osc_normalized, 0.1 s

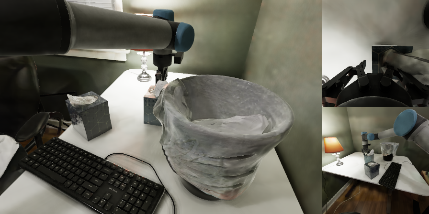R 841 -143 125, 0 0 -100, -98 -19 0, 60. Camera 174 -424 481, 78 33 -53, 40 -91 2

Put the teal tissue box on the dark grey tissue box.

[-0.001, 0.004, 0.002, -0.004, 0.002, 0.003, -0.33]
